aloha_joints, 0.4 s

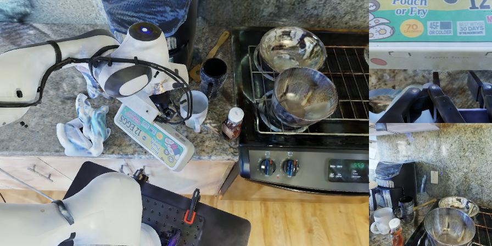R joints -72 -59 88 -148 67 116 -14, 392 67 58, -3 -5 -100, 36 93 -6, 42. Camera 32 -130 798, 43 14 -89, 32 -95 0
[-1.256, -1.028, 1.534, -2.590, 1.161, 2.017, -0.245, 0.48]

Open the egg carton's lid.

[-1.190, -0.999, 1.499, -2.636, 1.198, 2.029, -0.263, 0.48]
